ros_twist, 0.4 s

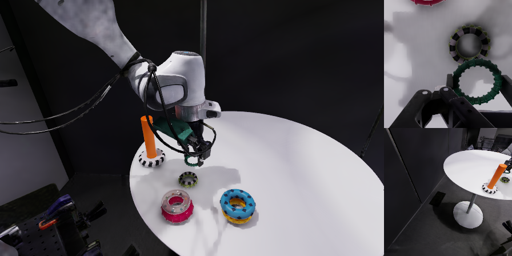R 560 -104 78, 5 0 -100, -2 100 0, 62. Camera 190 -492 494, 60 64 -48, 72 -69 -2

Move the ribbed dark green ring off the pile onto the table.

twist: {linear: {x: 0.106, y: 0.046, z: -0.051}, angular: {x: 0.00, y: 0.04, z: 0.00}}
gripper: {position: 0.022}
